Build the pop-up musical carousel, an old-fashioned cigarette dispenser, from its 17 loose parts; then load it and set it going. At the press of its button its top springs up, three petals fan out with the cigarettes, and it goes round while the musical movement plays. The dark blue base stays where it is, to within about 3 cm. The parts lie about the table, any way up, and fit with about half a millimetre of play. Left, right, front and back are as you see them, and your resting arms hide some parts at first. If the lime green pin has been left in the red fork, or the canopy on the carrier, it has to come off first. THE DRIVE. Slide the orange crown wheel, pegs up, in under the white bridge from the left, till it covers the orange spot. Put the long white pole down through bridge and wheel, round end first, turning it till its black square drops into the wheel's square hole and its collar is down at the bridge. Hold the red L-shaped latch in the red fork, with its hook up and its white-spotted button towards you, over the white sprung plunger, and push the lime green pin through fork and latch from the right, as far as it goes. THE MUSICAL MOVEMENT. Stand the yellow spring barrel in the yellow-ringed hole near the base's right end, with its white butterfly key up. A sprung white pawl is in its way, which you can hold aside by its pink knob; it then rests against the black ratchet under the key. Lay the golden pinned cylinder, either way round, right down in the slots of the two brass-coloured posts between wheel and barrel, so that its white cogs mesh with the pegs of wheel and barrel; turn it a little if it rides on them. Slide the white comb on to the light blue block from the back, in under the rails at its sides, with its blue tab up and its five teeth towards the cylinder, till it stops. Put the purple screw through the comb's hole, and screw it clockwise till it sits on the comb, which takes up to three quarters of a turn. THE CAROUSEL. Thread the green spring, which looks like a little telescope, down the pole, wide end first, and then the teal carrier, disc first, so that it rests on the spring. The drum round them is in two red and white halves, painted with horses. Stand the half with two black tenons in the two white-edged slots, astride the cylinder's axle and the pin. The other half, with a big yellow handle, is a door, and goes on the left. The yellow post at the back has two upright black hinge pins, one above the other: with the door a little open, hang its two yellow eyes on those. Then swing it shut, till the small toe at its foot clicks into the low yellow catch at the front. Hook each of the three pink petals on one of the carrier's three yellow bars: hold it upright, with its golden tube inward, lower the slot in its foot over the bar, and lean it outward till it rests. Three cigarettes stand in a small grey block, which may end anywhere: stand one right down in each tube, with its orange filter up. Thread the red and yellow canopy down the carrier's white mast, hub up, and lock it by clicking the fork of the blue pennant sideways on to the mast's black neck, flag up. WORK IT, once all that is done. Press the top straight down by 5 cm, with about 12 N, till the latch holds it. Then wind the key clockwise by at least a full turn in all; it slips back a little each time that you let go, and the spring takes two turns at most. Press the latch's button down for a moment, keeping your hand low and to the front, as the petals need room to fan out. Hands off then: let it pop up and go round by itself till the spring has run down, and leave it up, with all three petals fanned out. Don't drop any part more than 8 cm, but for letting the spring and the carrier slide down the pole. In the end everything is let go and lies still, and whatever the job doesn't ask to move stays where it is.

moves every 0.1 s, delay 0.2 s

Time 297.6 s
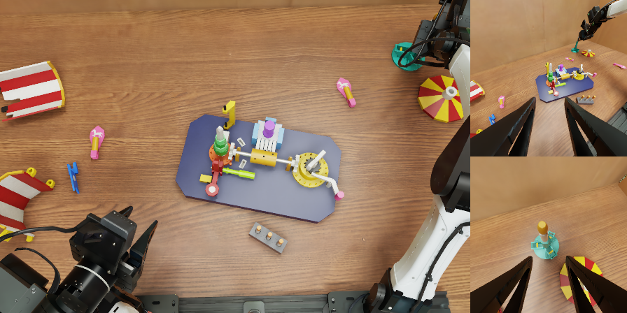C571 R612689386521577560596495472049 L467651277545540580585508448043

R504499514503496501500
R504496514504497500500
R504495513504497500500
R504495514504497500500
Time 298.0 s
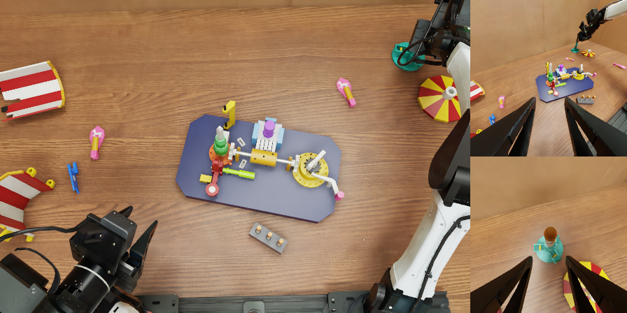C571 R612693388519578559596496474049 L467651277545540580585508448043

R504494515504497500500
R503492512504497500500
R503490510504497500500
R503489509504497500500
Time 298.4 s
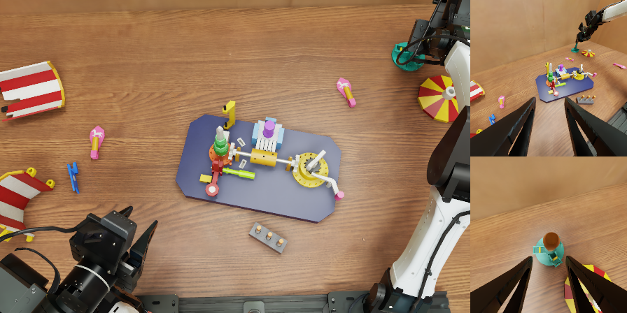C571 R612695390519578559596496474049 L467651277545540580585508448043

R503489509504497500500
R502490508504497500500
R502491508504497500500
R503492506503498500500
